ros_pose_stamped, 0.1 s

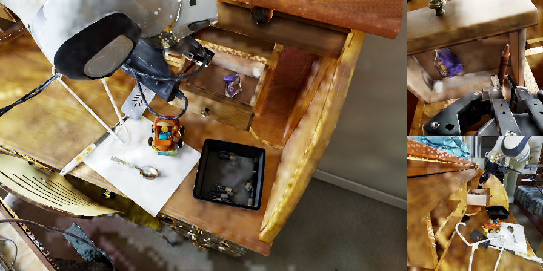R 676 -46 274, 48 6 -87, -6 100 4, 7. Camera 373 -328 700, 35 30 -89, 64 -76 -1
pose: {position: {x: 0.6762, y: -0.0460, z: 0.2738}, orientation: {x: -0.023, y: 0.968, z: 0.024, w: 0.250}}
gripper: {position: 0.0066}

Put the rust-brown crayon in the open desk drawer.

pose: {position: {x: 0.7078, y: -0.0687, z: 0.2592}, orientation: {x: 0.003, y: 0.960, z: 0.021, w: 0.279}}
gripper: {position: 0.0000}
